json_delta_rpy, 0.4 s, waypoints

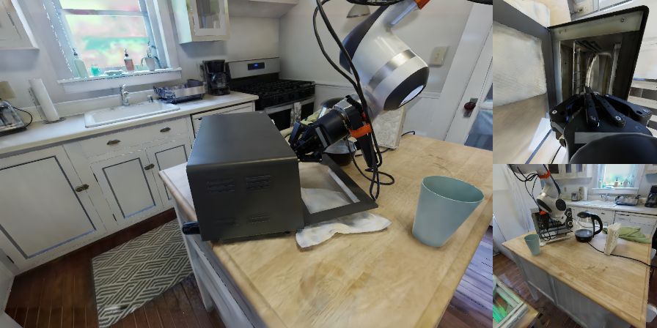R 634 94 129, 43 75 -50, 27 42 87, 3. Camera 306 465 380, 71 -53 -47, -63 -78 -6

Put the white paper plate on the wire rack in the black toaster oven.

{"arm": {"position": {"x": 11.8, "y": 3.6, "z": -12.2}, "rotation": {"roll": -0.3, "pitch": -0.6, "yaw": -1.1}, "grip": 0.00}}
